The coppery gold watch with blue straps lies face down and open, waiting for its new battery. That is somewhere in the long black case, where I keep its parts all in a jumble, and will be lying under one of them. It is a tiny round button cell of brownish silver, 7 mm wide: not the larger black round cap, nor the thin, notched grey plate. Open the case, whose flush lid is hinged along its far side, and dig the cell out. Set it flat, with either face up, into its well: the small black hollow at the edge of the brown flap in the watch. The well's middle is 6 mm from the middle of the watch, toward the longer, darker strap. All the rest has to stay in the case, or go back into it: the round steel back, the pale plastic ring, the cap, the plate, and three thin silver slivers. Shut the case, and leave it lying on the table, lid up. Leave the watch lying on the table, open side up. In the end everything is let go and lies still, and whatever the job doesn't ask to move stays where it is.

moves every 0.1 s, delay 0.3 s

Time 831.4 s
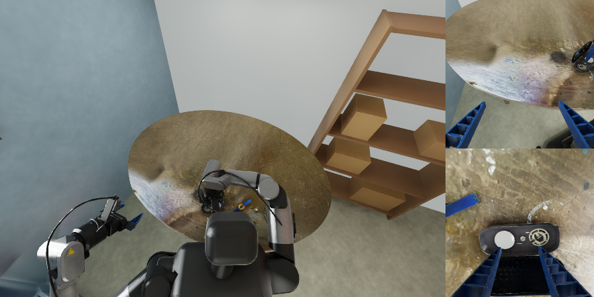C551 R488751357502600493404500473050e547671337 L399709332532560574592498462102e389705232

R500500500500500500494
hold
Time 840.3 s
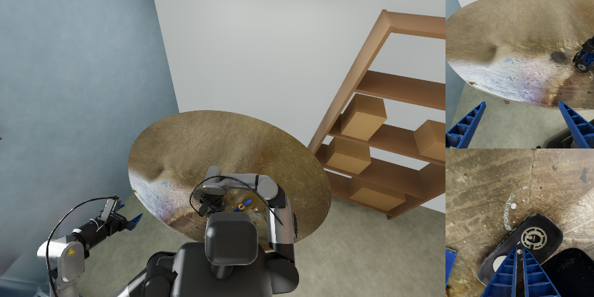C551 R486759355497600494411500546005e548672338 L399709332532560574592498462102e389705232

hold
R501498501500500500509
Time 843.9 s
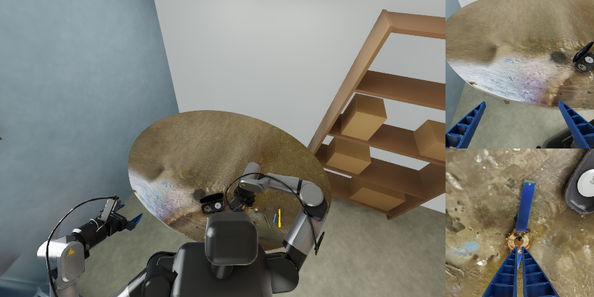C551 R528755358495600495425500566005e586668328 L399709332532560574592498462102e389705232

R497504497
R494508493
R495509492
R496508495
R498506498
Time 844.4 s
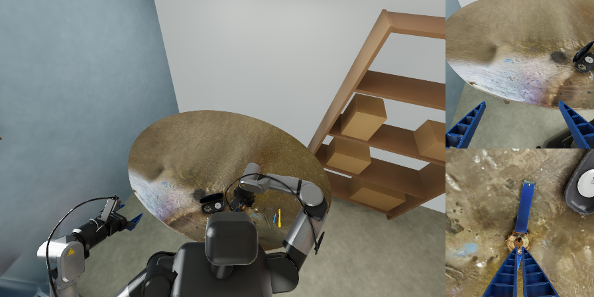C551 R528756357495600495426499567005e586668329 L399709332532560574592498462102e389705232

R499506498
R500504499
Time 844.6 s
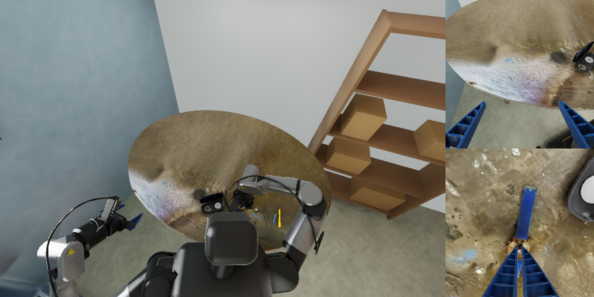C551 R527758356495600495425500566005e585668329 L399709332532560574592498462102e389705232

hold
hold
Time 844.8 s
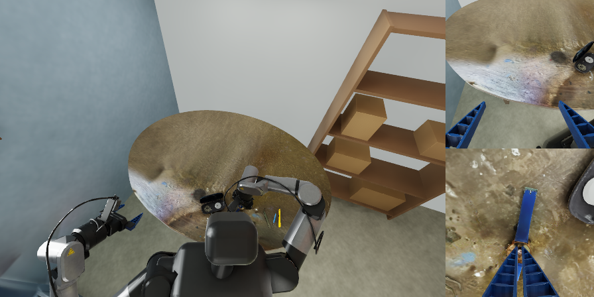C551 R527758356495600495425500566005e585669329 L399709332532560574592498462102e389705232

hold
R499500500
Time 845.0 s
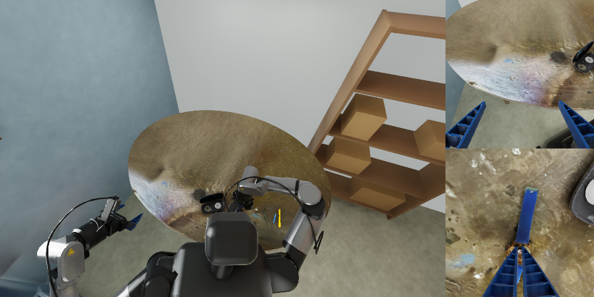C551 R527759356495600495425500566005e585669330 L399709332532560574592498462102e389705232

R498500500
hold
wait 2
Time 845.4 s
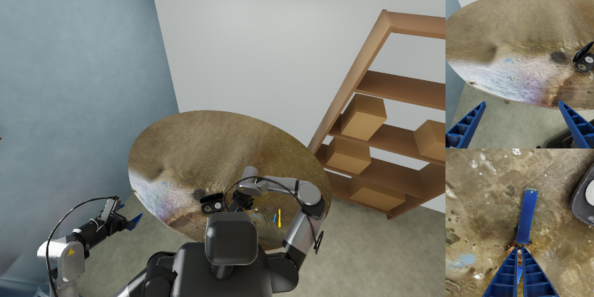C551 R527759356495600495425500566005e585669330 L399709332532560574592498462102e389705232

hold
R500500500500500500514
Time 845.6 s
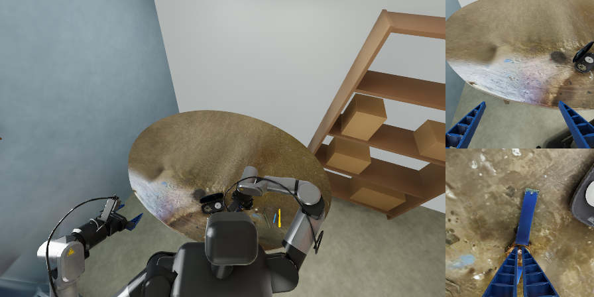C551 R526759356495600495425500566005e585669330 L399709332532560574592498462102e389705232

R500500500500500500505
hold
hold
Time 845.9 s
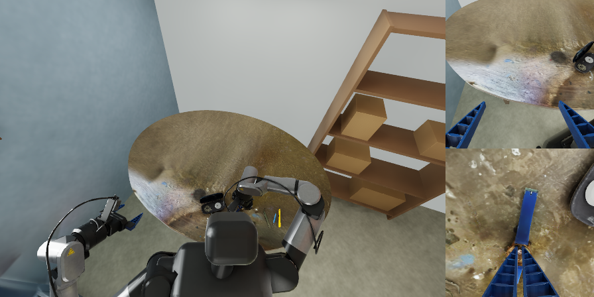C551 R526759356495600495425500566012e585669330 L399709332532560574592498462102e389705232

hold
hold
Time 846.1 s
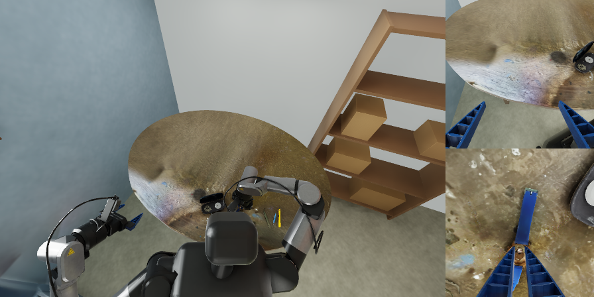C551 R526759356495600495425500566011e585669330 L399709332532560574592498462102e389705232

hold
R500497500
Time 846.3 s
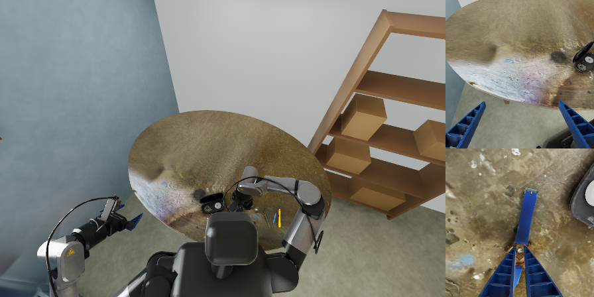C551 R526759356495600495425500566011e585669330 L399709332532560574592498462102e389705232

R500494500
R500488502
R501485505
R501487505
R501490504
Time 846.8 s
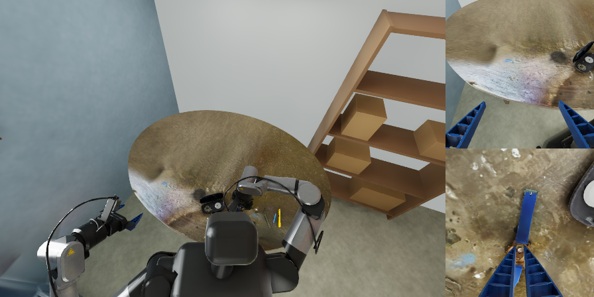C551 R526756356495600494425500566011e584668329 L399709332532560574592498462102e389705232

R501494502
R501497501
